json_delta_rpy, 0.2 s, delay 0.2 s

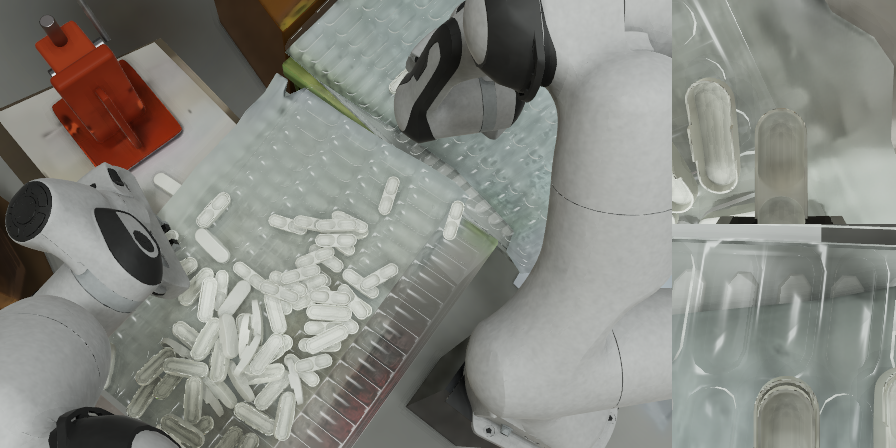R 330 -552 18, -1 -2 -100, 99 -11 -1, 23. L 527 -61 130, -13 -32 -94, 93 -38 0, 18. Camera 154 11 1088, 19 -24 -95, -79 -61 0

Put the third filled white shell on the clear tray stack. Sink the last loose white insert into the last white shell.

{"right": {"position": {"x": 0.3, "y": -0.2, "z": -5.5}, "grip": 0.17}, "left": {"position": {"x": -8.6, "y": 3.2, "z": -2.9}, "grip": 0.17}}
